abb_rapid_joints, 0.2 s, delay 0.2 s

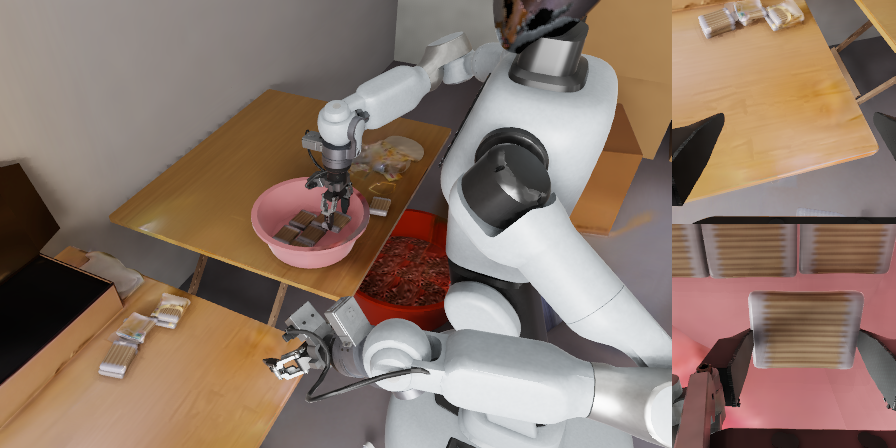R joints 1 48 -55 99 151 -25 77, 414 -143 62, 0 0 -100, -12 -99 0, 68. L joints 121 -70 -71 -136 -27 27 28, 293 341 182, 79 -20 -58, -24 -97 0, 98. Camera -51 834 970, 33 -69 -65, -90 -43 0
T_ROB_R: MoveAbsJ [1.1,47.7,-55.1,99.4,151.2,-25.1,77.5], vmax, fine, tool0;
T_ROB_R: g_MoveTo 68.2;
T_ROB_L: MoveAbsJ [121.4,-69.7,-70.7,-136.3,-27.0,27.3,28.0], vmax, fine, tool0;
T_ROB_L: g_MoveTo 98.4;

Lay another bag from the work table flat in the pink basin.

T_ROB_R: MoveAbsJ [1.3,48.1,-57.5,98.3,149.6,-25.1,75.0], vmax, fine, tool0;
T_ROB_R: g_MoveTo 56.6;
